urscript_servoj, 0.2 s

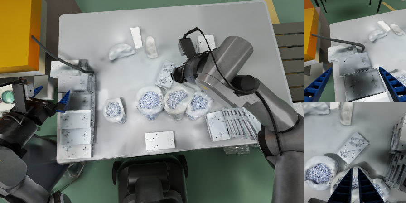R joints -55 -50 35 -101 125 -89 125, 471 -167 181, 34 11 -94, 26 -96 -1, 10. L joints -7 19 29 -125 -135 -81 -68, 439 324 206, 78 -19 -59, -25 -97 -2, 101. Camera 267 -23 754, 18 -3 -98, -9 -100 1
servoj([-0.9667, -0.8643, 0.6166, -1.7644, 2.1800, -1.5556, 2.1764]) # right
rq_move(229) # right
servoj([-0.1188, 0.3268, 0.5047, -2.1857, -2.3626, -1.4160, -1.1918]) # left
rq_move(0) # left

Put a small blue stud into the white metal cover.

servoj([-1.0879, -0.8171, 0.7475, -1.6482, 2.1315, -1.5608, 2.2447]) # right
rq_move(231) # right
